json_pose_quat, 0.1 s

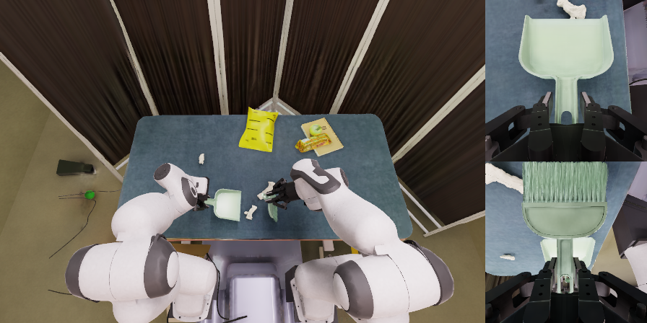R 313 -62 176, 2 72 -69, -100 3 0, 20. L 311 212 115, 2 -34 -94, -100 2 -3, 35. Camera -91 31 1247, 47 2 -88, 3 -100 -1
{"right": {"position": [0.313, -0.062, 0.176], "rotation": [0.282, -0.640, 0.660, 0.273], "gripper": 0.020}, "left": {"position": [0.311, 0.212, 0.115], "rotation": [0.112, 0.687, -0.706, 0.130], "gripper": 0.035}}

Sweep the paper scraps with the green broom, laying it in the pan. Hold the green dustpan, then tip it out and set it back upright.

{"right": {"position": [0.302, -0.046, 0.195], "rotation": [0.327, -0.621, 0.642, 0.308], "gripper": 0.000}, "left": {"position": [0.307, 0.213, 0.089], "rotation": [0.129, 0.680, -0.712, 0.120], "gripper": 0.000}}
